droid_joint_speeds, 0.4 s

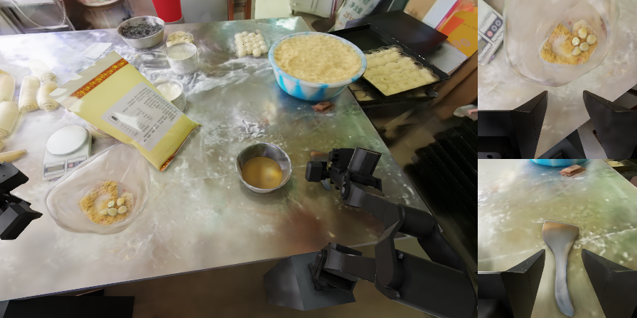R joints -28 77 22 14 -12 -11, 308 -571 57, 75 -16 -64, -20 -98 0, 46. L joints -40 85 76 -69 0 0, 228 258 170, 16 -14 -98, -64 -77 0, 46. Camera -17 -216 664, 54 -8 -84, -14 -99 0

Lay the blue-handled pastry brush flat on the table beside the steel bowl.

[0.00, -0.02, 0.01, -0.03, 0.00, 0.00, 0.46, 0.00, 0.00, 0.00, 0.00, 0.00, 0.00, 0.47]
